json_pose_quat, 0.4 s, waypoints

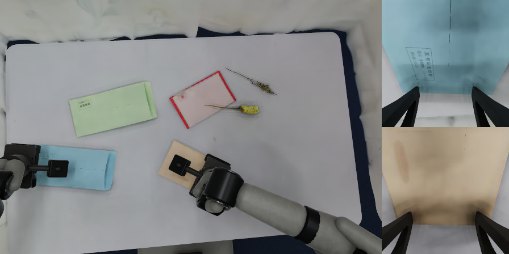R 333 -66 13, 0 0 -100, 87 -49 0, 70. L 406 407 19, 3 18 -98, -99 15 0, 59. Camera 414 17 742, 9 -7 -99, -7 -100 6
{"right": {"position": [0.333, -0.066, 0.013], "rotation": [0.002, -0.864, -0.504, 0.000], "gripper": 0.070}, "left": {"position": [0.406, 0.407, 0.019], "rotation": [0.070, -0.649, 0.755, 0.058], "gripper": 0.059}}

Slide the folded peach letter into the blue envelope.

{"right": {"position": [0.333, -0.066, 0.012], "gripper": 0.069}, "left": {"position": [0.404, 0.406, 0.015], "rotation": [0.065, -0.648, 0.757, 0.059], "gripper": 0.058}}
